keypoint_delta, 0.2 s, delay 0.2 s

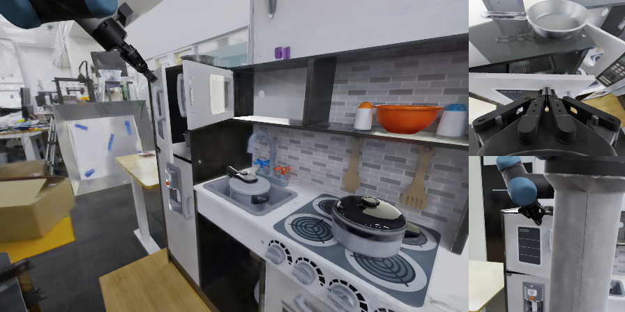R -250 -55 666, 58 74 33, 49 0 -87, 1. Camera 282, 0 28 96, 100 0 0

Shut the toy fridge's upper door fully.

R515501503499500500496500509
